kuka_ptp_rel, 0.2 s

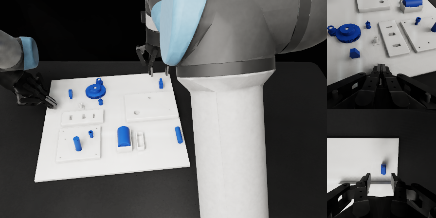R joints -173 -54 82 -119 -90 3, 677 -36 78, 0 0 -100, 7 -100 0, 38. L joints -174 -52 94 -116 -132 114, 599 287 30, -13 -69 -71, -98 19 0, 1. Camera -119 4 697, 71 -5 -70, -6 -100 1

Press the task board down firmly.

R: GRIP(37.6)
L: PTP_REL {A1 -0.04, A2 0.23, A3 0.09, A4 -0.38, A5 -0.01, A6 -0.07}
L: GRIP(0.0)
